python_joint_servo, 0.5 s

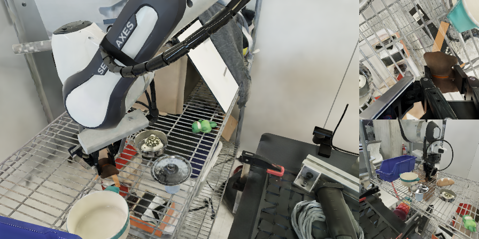R joints 2 45 3 -99 -4 144 31, 660 59 61, 0 0 -100, 40 92 0, 36. Camera 286 401 564, 36 -71 -61, -89 -45 0
arm.servo_j([0.041, 0.779, 0.051, -1.736, -0.069, 2.517, 0.549])
arm.gripper.move(0.036)

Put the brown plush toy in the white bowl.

arm.servo_j([0.161, 0.621, 0.091, -1.888, -0.093, 2.506, 0.576])
arm.gripper.move(0.000)
